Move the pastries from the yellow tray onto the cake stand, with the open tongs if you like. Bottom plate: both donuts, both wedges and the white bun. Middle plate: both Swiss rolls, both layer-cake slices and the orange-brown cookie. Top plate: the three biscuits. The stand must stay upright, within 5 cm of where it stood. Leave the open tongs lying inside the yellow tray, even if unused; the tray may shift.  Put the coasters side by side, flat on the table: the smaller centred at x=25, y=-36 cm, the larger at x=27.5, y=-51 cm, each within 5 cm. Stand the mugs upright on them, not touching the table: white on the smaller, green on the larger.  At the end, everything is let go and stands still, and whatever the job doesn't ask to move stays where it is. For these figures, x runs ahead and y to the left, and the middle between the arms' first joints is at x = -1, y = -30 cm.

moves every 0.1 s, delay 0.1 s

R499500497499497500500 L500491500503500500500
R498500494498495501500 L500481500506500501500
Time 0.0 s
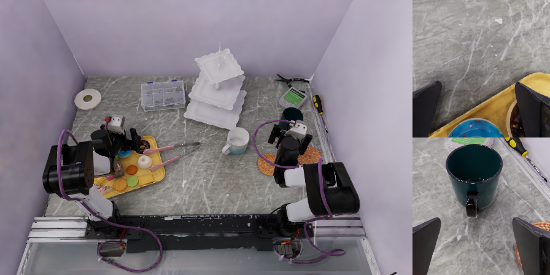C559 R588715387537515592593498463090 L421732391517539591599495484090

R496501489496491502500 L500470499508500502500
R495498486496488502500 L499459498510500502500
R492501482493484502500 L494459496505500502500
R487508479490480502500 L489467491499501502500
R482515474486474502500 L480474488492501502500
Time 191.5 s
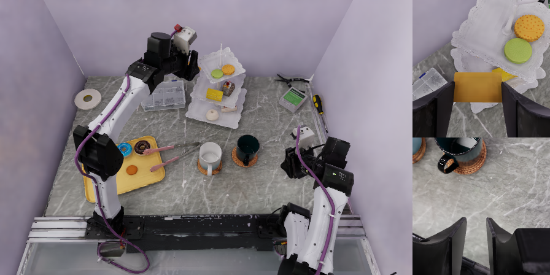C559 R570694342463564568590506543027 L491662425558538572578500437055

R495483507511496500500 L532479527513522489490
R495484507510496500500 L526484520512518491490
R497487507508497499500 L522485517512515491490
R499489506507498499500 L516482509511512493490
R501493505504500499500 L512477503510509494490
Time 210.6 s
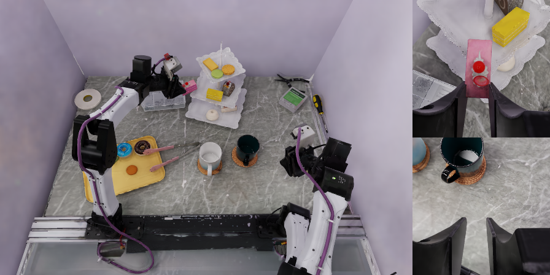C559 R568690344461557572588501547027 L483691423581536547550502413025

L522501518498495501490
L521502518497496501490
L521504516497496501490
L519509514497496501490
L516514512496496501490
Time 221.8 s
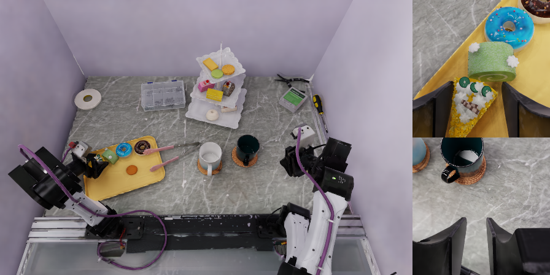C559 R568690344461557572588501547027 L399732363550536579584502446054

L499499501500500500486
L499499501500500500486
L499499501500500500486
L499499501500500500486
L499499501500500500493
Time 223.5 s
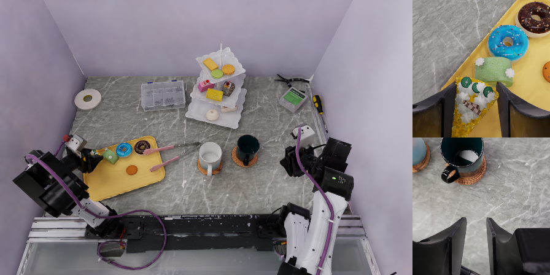C559 R568690344461557572588501547027 L398721364550536579584503446045

L513477507497502499490
L517480511
L517480514499501501490
L522480519
L524481524501500502490
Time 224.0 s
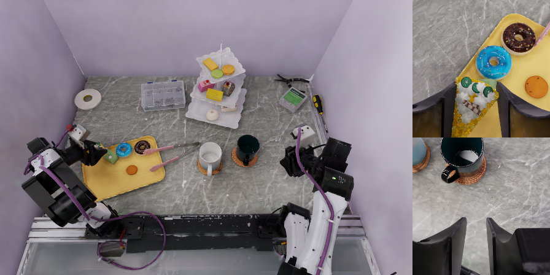C559 R568690344461557572588501547027 L405713367554538575581499442045

L534483530503499502490
L542486534503498501490
L553489540505497500490
L557486546508495499490
L559488550511493497490
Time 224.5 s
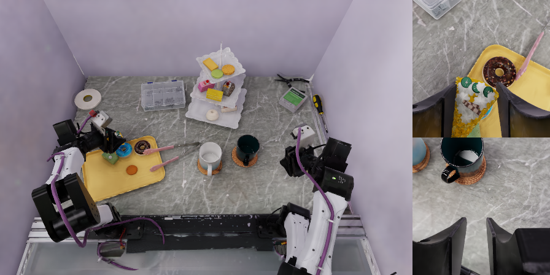C559 R568690344461557572588501547027 L425708377560539570576499436045

L559488552513491496490
L558491555515489494490
L558493556516488492490
L555493555517487491490
L553490554519487490490
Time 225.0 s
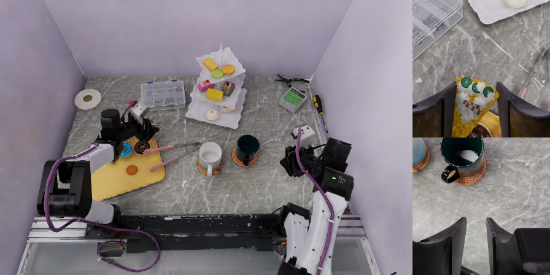C559 R568690344461557572588501547027 L455712392563533570575499434045

L547484553521486490490
L545475555523486489490
L539470552524487489490
L534470548523487489490
L527472541521488490490
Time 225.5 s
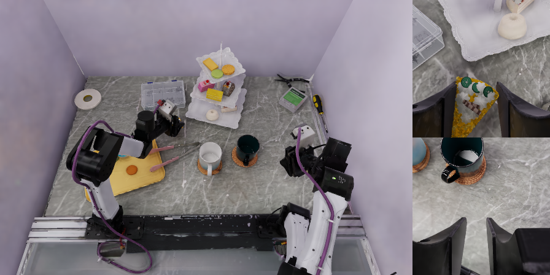C559 R568690344461557572588501547027 L477719405560524577579499439045

L523475536519489490490
L518476529517491491490
L515478525515493492490
L507476518513494494490
L501474513512495495490
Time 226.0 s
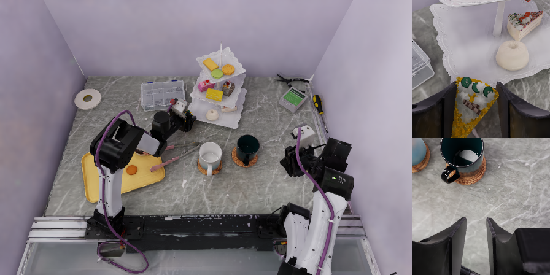C559 R568690344461557572588501547027 L488721414556514582582501443045

L497473510511495495490
L496474509510496495490
L496475508510496496490
L497476507509497496490
L497478507509497496490
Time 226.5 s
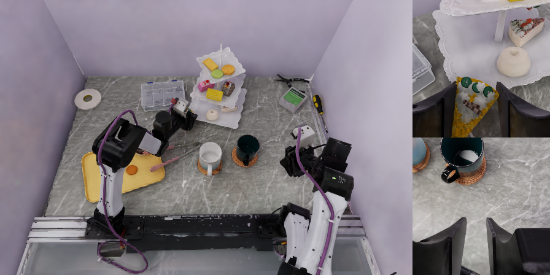C559 R568690344461557572588501547027 L488720416554511583584501445045

L498481505507498497490
L499485504506499497490
L500490502503499498490
L500495501
hold
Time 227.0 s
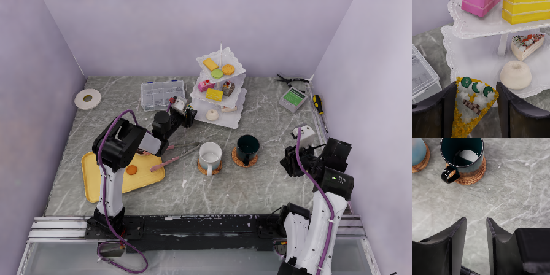C559 R568690344461557572588501547027 L488715418553504585585502447045

hold
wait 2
L505503506
L510506513
L515507520
L516516522497500502490
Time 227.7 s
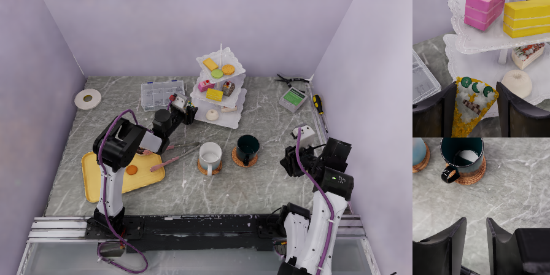C559 R568690344461557572588501547027 L489711421552499585585502448045

L515524518495501503490
L513527516494500504490
L510529513494500503490
L509530511495500503490
L507530507495500503490
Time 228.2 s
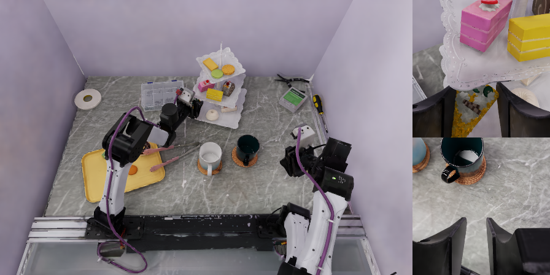C559 R568690344461557572588501547027 L495713429553499585585502447045

L506529506495500503490
L504523503496500503490
L503517501496501503490
L501515499496501503490
L501515498496501503490
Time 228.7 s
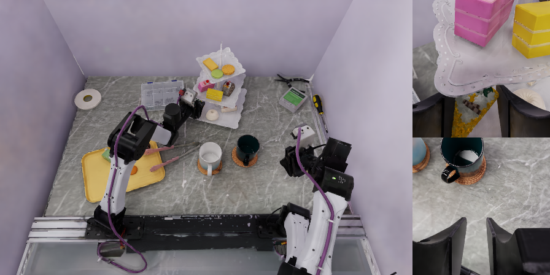C559 R568690344461557572588501547027 L496717431552500585585502448045

L501514498497500502490
L501514498497500502490
L501513498497501502490
L501511499497500502490
L501507499
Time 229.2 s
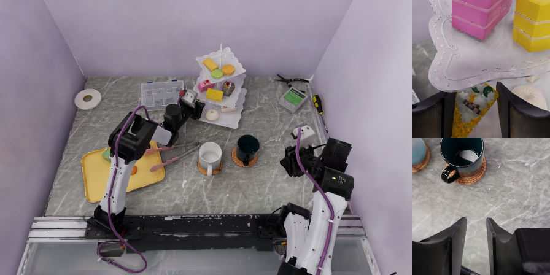C559 R568690344461557572588501547027 L496720431553502585585502447045

L500503500
hold
hold
hold
R500500500500500500540 L499499500501500500517
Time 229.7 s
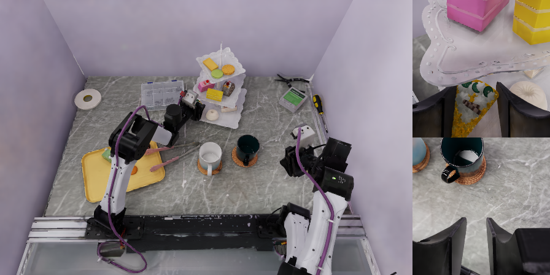C559 R568690344461557572588501547027 L497721430553504585585502447045

R500500500500500500540 L499498500501500500517
R494501503501497500540 L496493496501500500515
R488503506501494501516 L493489491
R478503513504490501512 L489487484
R473505520505490502500 L485485478
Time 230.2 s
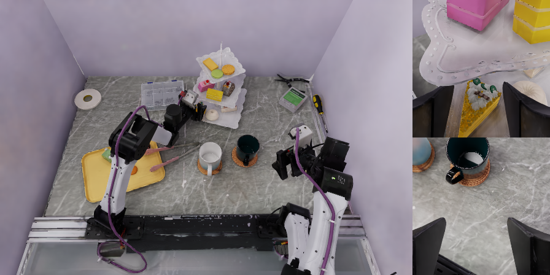C559 R566690344457556571585501552079 L496722430553505585585502447060

R462505527506489503500 L484478475503500499500
R455502533508489504500 L484472476505501498500
R443501537508489505500 L483474476506500498500
R434501538507489505500 L481479477505500498500
R428501536506490505500 L478483478502498500500
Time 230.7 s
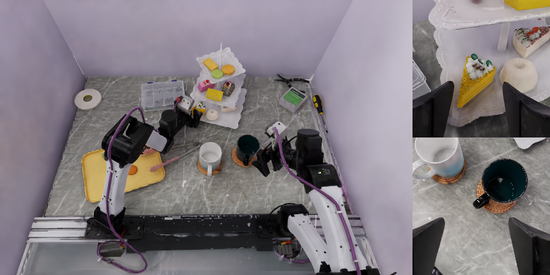C559 R546692349437552558568501573081 L492722421553509585585501447060

R426499534506492505500 L475484480500496501500
R429498531506495505500 L469482481498494502500
R430496529506496505500 L464484481496493504500
R432487528508497506500 L454489479492491506500
R432481529508498506500 L446494476489490507500
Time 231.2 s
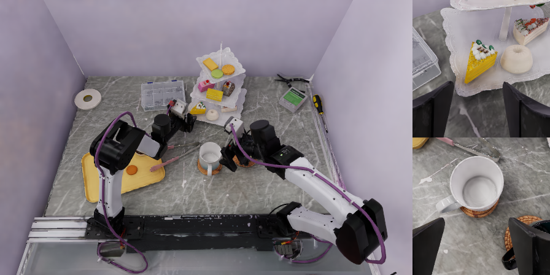C559 R517701354427554542552504585081 L484719413550512586586501450060

R434480528508499506500 L435497472485490508500
R435482525507499506500 L428499469483489509500
R435485523506500506500 L420499466482490509500
R434487522505500505500 L417501462480490508500
R428489522504499505500 L417504460480492507500
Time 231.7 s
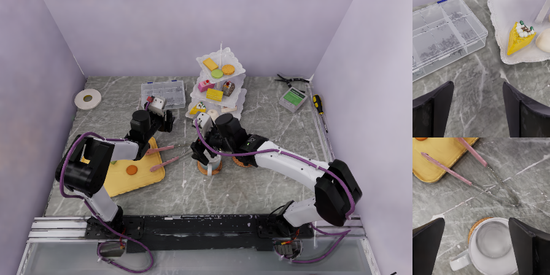C559 R492701359423553536544503590081 L459712406534526590593502464060

R423490521504499505500 L420507458479494506500
R419493520503498505500 L424509457479496505500
R417496519503498504500 L426509457479497503500
R418498518503497505500 L430503461481498502500
R421501517503497504500 L433493466485498501500
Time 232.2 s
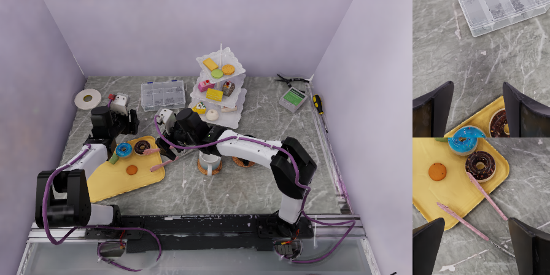C559 R461702364419551529535503594081 L424709395517544588598503480060

R429505514502496504500 L439488470488499501500
R435508513502496504500 L445489471490500500500
R445511511501496503500 L453491473491501499500
R451513509501495503500 L459493476492501499500
R458513507501494503500 L467497479492502498500
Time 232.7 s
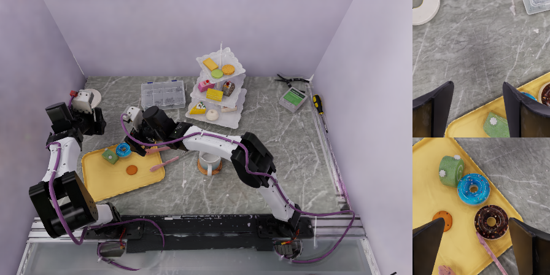C559 R433707369415546525529501596081 L395702386505554584599504491060

R464513505501493503500 L472500481493502497500
R472511504501494503500 L478499485495502497500
R477509504501495503500 L482498488497501497500
R486504502502497502500 L493498492498502497500
R491499501502498502500 L500500494499503497500
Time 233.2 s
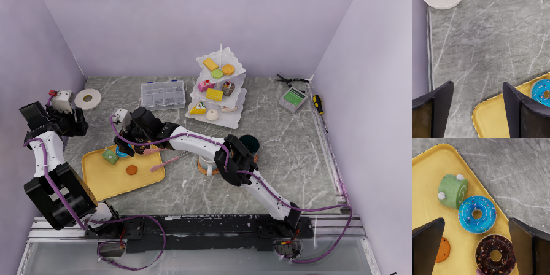C559 R421713371412544519523503597081 L381700382502560580600504495060

R496496500 L505500496500504497500
R496494501502499501500 L505501496500503497500
R496494501503499501500 L504500497500503497500
R496494501503499501500 L504500497500502497500
R497497501 L503500497501502498500
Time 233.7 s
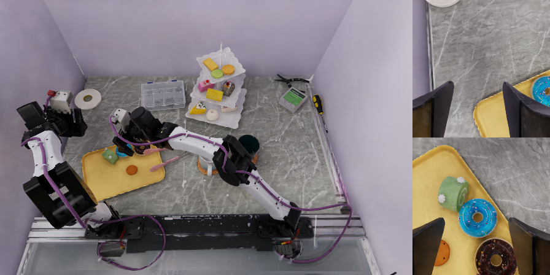C559 R420713371412543518521503598081 L381700381503560580600503493060

L503499499
L502499499
L502500499
hold
hold
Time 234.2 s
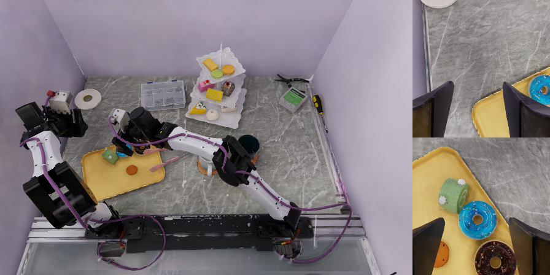C559 R420713371411543518520502598081 L382700381506560580600502492060

R500498501
hold
hold
hold
hold
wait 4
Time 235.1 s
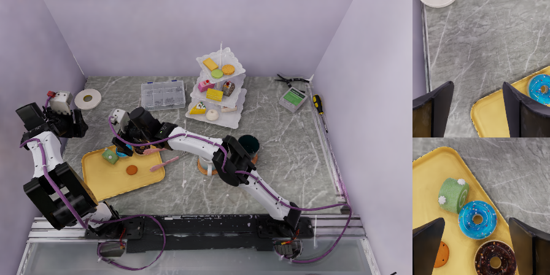C559 R420713371411543518520502598081 L382700380506560580600502491060

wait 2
R494508502
R489517503
R487526503
R488535501499500500500
R493536499
R495529500
R498521500
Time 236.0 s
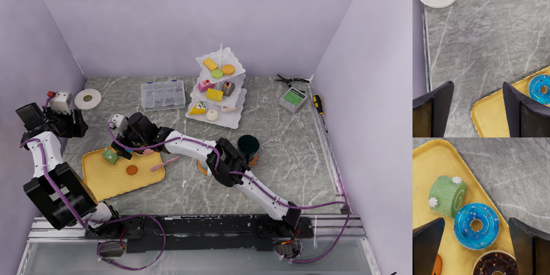C559 R416723372411543517520502598081 L382700381506559580600502491060

R500520499
R502520498
R503519498
R502514498
R502513498
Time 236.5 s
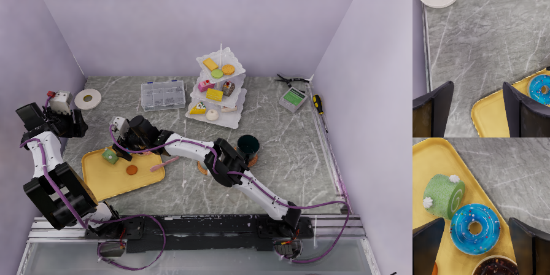C559 R415725372410540518520501598081 L382700381506559580600502492060

R503514498498501498500
R503515497498501497500
R503514498498500497500
R503513498498500498500
R502509498
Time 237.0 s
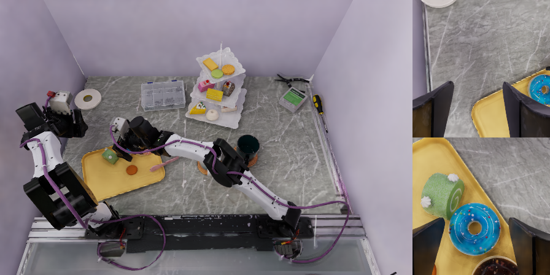C559 R415727372411541518520500598081 L382700381505559580600502492060

R502504498
R500498500
R499496500
R499496500
R499496501
R499496501
R499496501
R499496501
R499496501
R499496501
R499496501
R499496501
R499496501
R499497500
R499496501
R499496501
R499497501500500500493
R499497501500500500493
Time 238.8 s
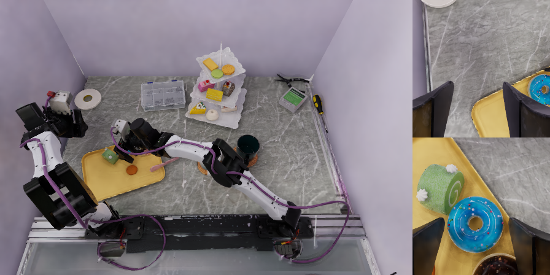C559 R416729371411543518520502598080 L382700381505559580600502492060

R500497501500500500486
R501502500500500499486
R502505499499500499486
R502504499499500499486
R502504499499500499486
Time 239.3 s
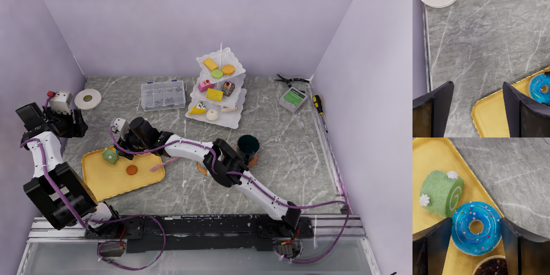C559 R415727372411541518520501598059 L382700381505559580600502492060

R502504499499500499486
R502504499499500499486
R502504499499500499493
R502504499499500499493
R502504499499500499493
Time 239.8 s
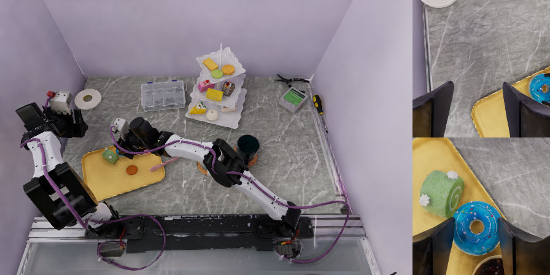C559 R415727372411541518520501598054 L382700381505559580600502492060

R502504498
R502504499
R502504499
R502503499
R501503499
R501502499
R501502499
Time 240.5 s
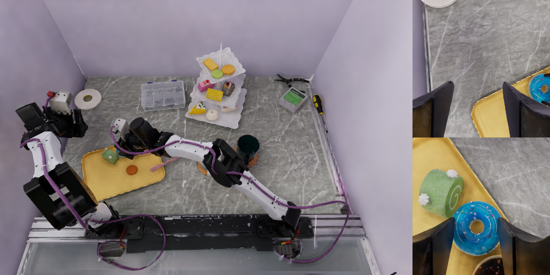C559 R416728372411541518521502598054 L382700381505559580600502492060

R501502499
R501502499
R501502499
R501502499
R501502499
R501502499
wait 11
R501491500501500500490
R501482500501500502490
R501466500503500504490
R500450500504500506490
R504436502505501509490
R507422505507501512490
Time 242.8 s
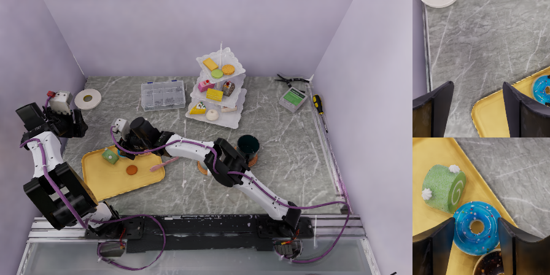C559 R418727371412544517521503598054 L382700381505559580600502492060

R522413507508502515490
R533405509509502517490
R550406514509502518490
R559407521511503520490
R566414522511502519490
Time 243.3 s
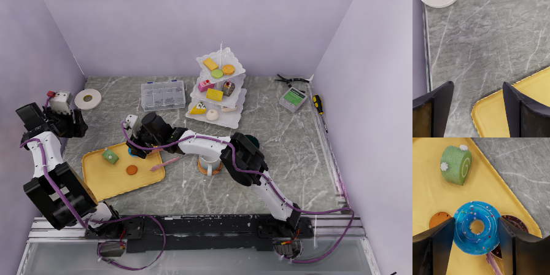C559 R434715367413546518522505597054 L382700381505559580600502492060

R568423520511501518490
R567429517512499517490
R568434515513498517490
R569440514513497515490
R571443515514496515490
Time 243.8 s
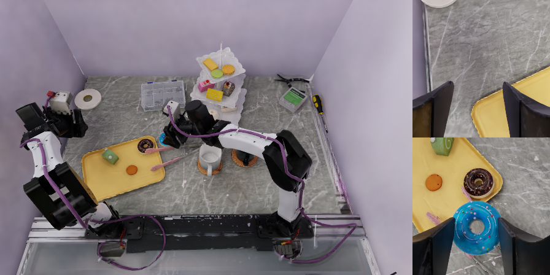C559 R467702372411540523529510595054 L382700381505559580600502492060

R571447515515495514490
R573453514515495513490
R573460514514495511490
R574466514514494510490
R574474516513494508490
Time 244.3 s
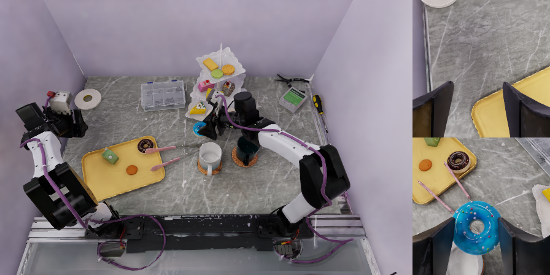C559 R500693378409531528532510594054 L382700381505559580600502492060

R573481516513494507490
R567488518513494506490
R561493518514494506490
R552500521514494505490
R547508526513495504490
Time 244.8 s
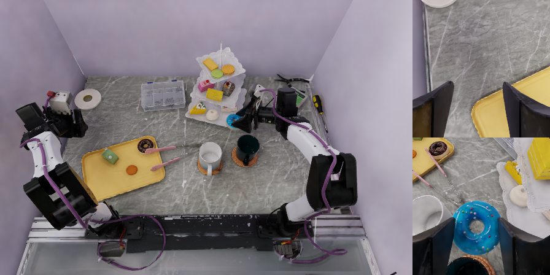C559 R530691386408523533536509593054 L382700381505559580600502492060

R539516533512496503490
R533516539514497502490
R522516543516497502490
R514518544517498501490
R506516542517498501490
